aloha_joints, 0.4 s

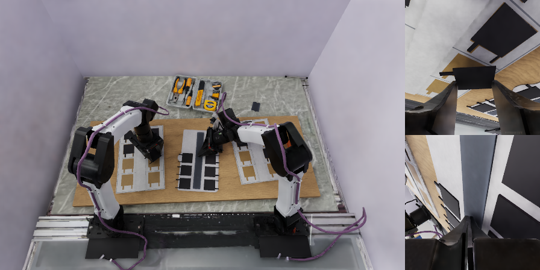R joints 28 114 63 -10 -40 41, 292 -7 32, 3 74 -67, -2 -67 -74, 0. L joints -17 106 75 -63 1 -60, 275 183 56, -7 0 -100, 68 -74 -5, 43. Camera -164 10 964, 50 -2 -86, -1 -100 2
[-0.303, 1.848, 1.306, -1.103, 0.013, -1.053, 0.49, 0.493, 1.990, 1.100, -0.177, -0.696, 0.711, 0.00]

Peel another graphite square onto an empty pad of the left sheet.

[-0.100, 1.654, 1.138, -1.065, 0.006, -1.132, 0.37, 0.491, 1.999, 1.102, -0.193, -0.666, 0.700, 0.00]
